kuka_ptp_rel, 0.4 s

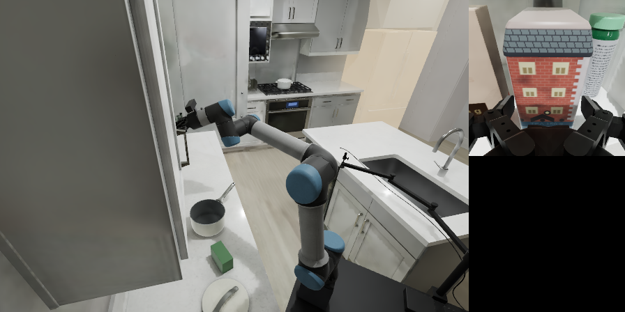R joints -194 -77 71 -146 -52 -19, 754 109 623, 82 43 -38, 47 -88 0, 85. Camera 40 783 1070, 42 -74 -53, -87 -49 0

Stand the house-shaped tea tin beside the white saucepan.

PTP_REL {A1 0.19, A2 0.54, A3 -0.56, A4 -0.02, A5 -0.11, A6 0.10}
GRIP(41.3)
